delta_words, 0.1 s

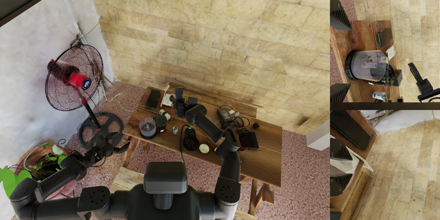R 79 1089 840, -17 56 81, 98 1 20, 26. L -247 1105 521, 58 42 70, 77 0 -64, 99. Camera 1244, 1 83 55, 100 -1 0

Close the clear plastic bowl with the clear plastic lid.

R left 23 up 11 near 23 tipaway 1 ccw 2 close 26 L right 0 tipaway 0 close 1
